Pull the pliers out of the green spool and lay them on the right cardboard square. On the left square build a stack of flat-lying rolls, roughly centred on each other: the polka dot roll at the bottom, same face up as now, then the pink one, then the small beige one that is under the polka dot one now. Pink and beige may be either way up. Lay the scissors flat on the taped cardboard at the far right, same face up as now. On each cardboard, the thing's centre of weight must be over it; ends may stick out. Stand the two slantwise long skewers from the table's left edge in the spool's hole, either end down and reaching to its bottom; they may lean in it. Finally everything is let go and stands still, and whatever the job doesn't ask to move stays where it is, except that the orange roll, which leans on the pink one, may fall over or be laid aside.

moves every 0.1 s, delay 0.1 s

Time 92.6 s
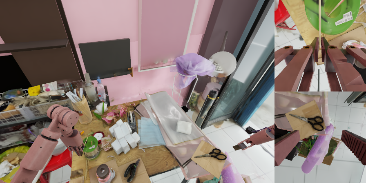C538 R630659337490597523592500540080e641616267 L422677337501600500600499492012e409620280 E500539

hold
hold
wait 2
L500501499
L500503499
L500505498
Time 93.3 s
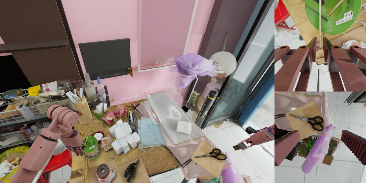C538 R630659337490597523592500540080e641616267 L422677337501600500600499493013e409620279 E500539

L500506497
L500506497
L500504498
L500502499500501500493e494501501
L500501500500501500493e494501502
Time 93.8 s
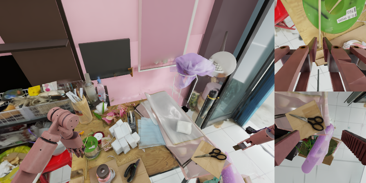C538 R630659337490597523592500540080e641616267 L422680336501600500600499492010e408621278 E500539

hold
hold
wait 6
L500497500
L500494500499499500500
L501488500497495496500
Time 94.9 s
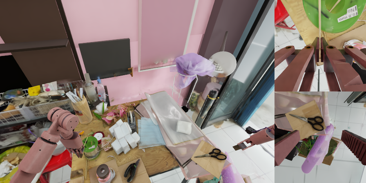C538 R630659337490597523592500540080e641616267 L421679335500600499600500492003e408620280 E500539

L502482502496491492500
L503475504492484487500
L503470504489479483500
L504469507489478481500
L504471507489477481500
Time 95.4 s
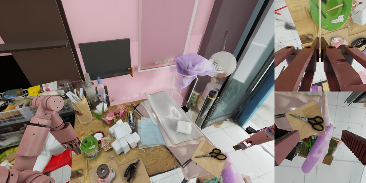C538 R630659337490597523592500540080e641616267 L423666335528595487594476524003e409615289 E500539

L505473508488476480500
L506474510488476479500
L506475511488475480500
L506476511487475480500
L506478511487476480500e489496507
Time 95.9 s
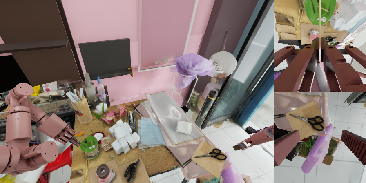C538 R630659337490597523592500540080e641616267 L426653340566574488559459569003e406609298 E500539

L506480511488477480500e491499502
L505486512488476480500
L506488513488475479500
L507492513488476480500
L507495513487477480500
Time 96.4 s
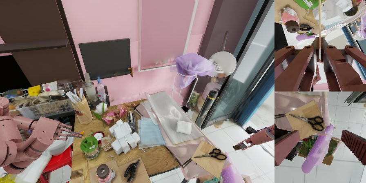C538 R630659337490597523592500540080e641616267 L429645346590543510506466594003e406608298 E500539

L506497512487476480500
L506498512487475480500e515509482
L505500509489478481500e516508482
L504502506490481483500
L503501505492487489500
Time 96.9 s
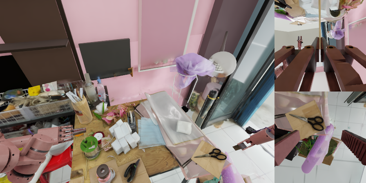C538 R630659337490597523592500540080e641616267 L432644353589516542458494591003e412610293 E500539

L502501503495492493500
L501500502498496496500
hold
hold
hold
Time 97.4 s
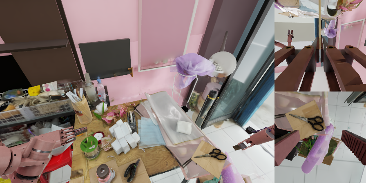C538 R630659337490597523592500540080e641616267 L433644353587513548452500588003e415611291 E500539

L499502500
L499504500
L499509499
L499512499
L499514499
L499515499
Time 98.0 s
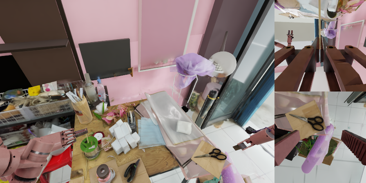C538 R630659337490597523592500540080e641616267 L433649353587512548451501587003e413612289 E500539

L498519499
L498522499
L498526499
L498529498
L498528498
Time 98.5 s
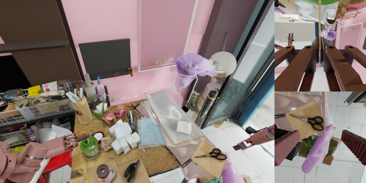C538 R630659337490597523592500540080e641616267 L432661353587512548451501587003e406615287 E500539

L498526499
L499520499
L499516499
L499510499
L499505499
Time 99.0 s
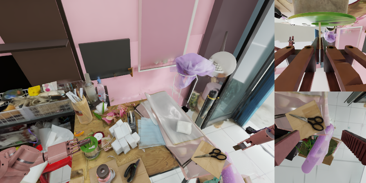C538 R630659337490597523592500540080e641616267 L431671353587512548451501587003e398616286 E500539

L500502500
hold
hold
hold
L500500501500500501520
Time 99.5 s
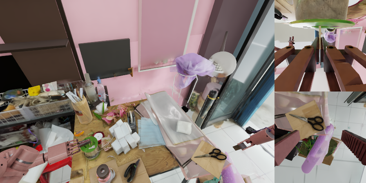C538 R630659337490597523592500540080e641616267 L431671353587512548451501587003e397616286 E500539

L500501500500500500520
L500501500500500500514
hold
hold
hold
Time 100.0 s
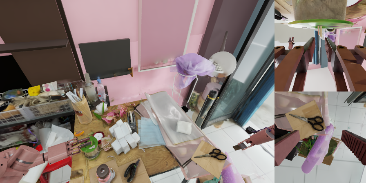C538 R630659337490597523592500540080e641616267 L431671353587513548451500587022e397616286 E500539

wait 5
L498498499
L495496497
L489491494
L484487491
L480481489500499500522
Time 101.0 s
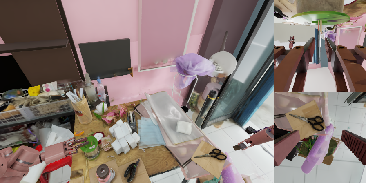C538 R630659337490597523592500540080e641616267 L427667351587512548452500588022e397617286 E500539

L477477488500499500522
L477475488500500501540
L477475488500500501540
L483482492501500500530
L489489496501500500512
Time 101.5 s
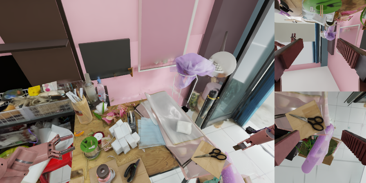C538 R630659337490597523592500540080e641616267 L416656344587513548452500588080e398617285 E500539

L496495498
hold
hold
hold
hold
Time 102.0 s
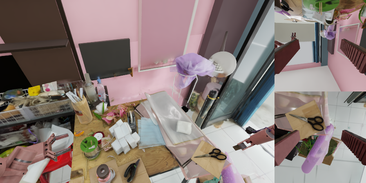C538 R630659337490597523592500540080e641616267 L415654343587513548452500588081e397617285 E500539

hold
hold
hold
hold
hold
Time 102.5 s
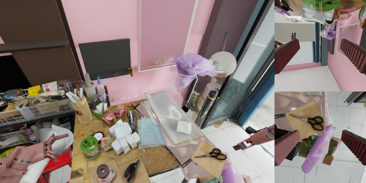C538 R630659337490597523592500540080e641616267 L415654343587513548452500588081e397617285 E500539

hold
hold
hold
hold
